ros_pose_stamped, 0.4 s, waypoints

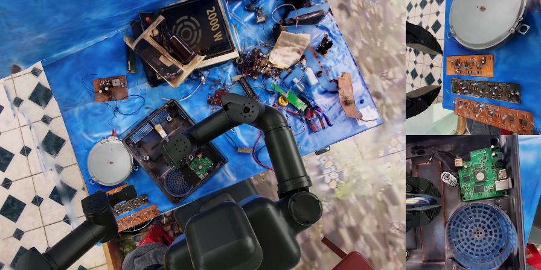R 311 29 34, 0 -1 -100, -13 99 -1, 14. L 290 375 111, 3 27 -96, -99 13 1, 58. Camera 245 -57 1401, 7 -4 -100, -49 -87 0
right_pose: {position: {x: 0.3114, y: 0.0289, z: 0.0336}, orientation: {x: 0.063, y: -0.998, z: 0.003, w: 0.000}}
right_gripper: {position: 0.0145}
left_pose: {position: {x: 0.2904, y: 0.3746, z: 0.1109}, orientation: {x: -0.654, y: 0.743, z: 0.095, w: 0.102}}
left_gripper: {position: 0.0584}

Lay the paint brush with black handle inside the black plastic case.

right_pose: {position: {x: 0.3117, y: 0.0286, z: 0.0287}, orientation: {x: 0.061, y: -0.998, z: -0.002, w: -0.002}}
right_gripper: {position: 0.0279}
left_pose: {position: {x: 0.2905, y: 0.3747, z: 0.1109}, orientation: {x: -0.655, y: 0.743, z: 0.095, w: 0.102}}
left_gripper: {position: 0.0578}
